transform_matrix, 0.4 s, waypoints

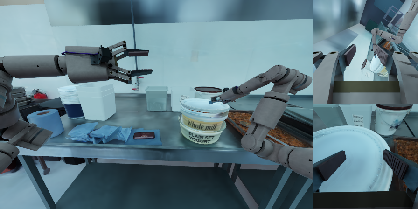R 688 -373 235, 80 9 -59, 11 -99 -1, 81. L 378 32 466, 30 -95 4, -43 -18 -88, 50. Base. Head 0 19. Camera 44 1 452, 94 1 -33, 0 -100 -1
right matrix: 0.588 0.106 0.802 0.688 0.058 -0.994 0.089 -0.373 0.807 -0.005 -0.590 0.235; gripper: 0.081
left matrix: -0.849 -0.432 0.305 0.378 -0.252 -0.176 -0.952 0.032 0.465 -0.885 0.041 0.466; gripper: 0.050
base: 0.000 0.000 0.000
head: 0.000 0.330

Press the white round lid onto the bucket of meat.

right matrix: 0.597 0.087 0.798 0.681 0.054 -0.996 0.069 -0.369 0.801 0.002 -0.599 0.228
left matrix: -0.849 -0.432 0.303 0.378 -0.250 -0.177 -0.952 0.032 0.465 -0.884 0.042 0.466
base: 0.000 0.000 0.001
